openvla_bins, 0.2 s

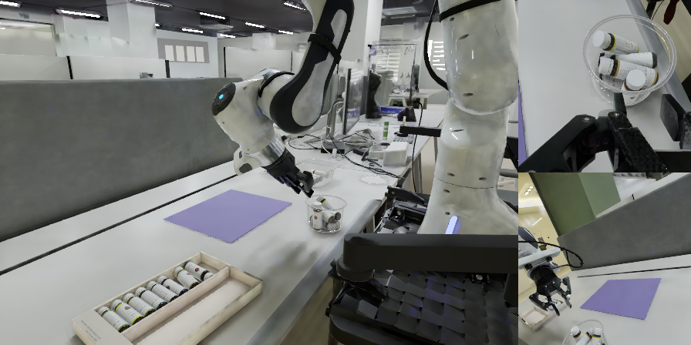R 115 47 856, 55 56 63, 65 19 -73, 36. Camera 417, 0 -96 -28

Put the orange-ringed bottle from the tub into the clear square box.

128 128 130 127 130 130 105
